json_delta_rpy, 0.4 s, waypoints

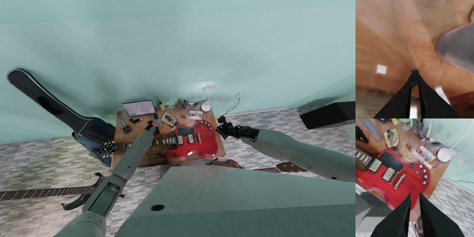R 358 -239 239, 41 32 -85, 61 -80 -1, 18. L 408 256 14, 18 6 -98, 31 -95 0, 13. Base. Head 0 66. Camera 161 64 919, 39 -3 -92, -4 -100 1

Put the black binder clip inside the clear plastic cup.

{"right": {"position": {"x": 0.0, "y": 0.0, "z": 0.1}, "rotation": {"roll": -0.1, "pitch": 0.0, "yaw": 0.1}}, "left": {"position": {"x": -4.0, "y": -1.8, "z": 38.0}, "rotation": {"roll": -4.2, "pitch": -3.5, "yaw": -1.0}, "grip": 0.00}}
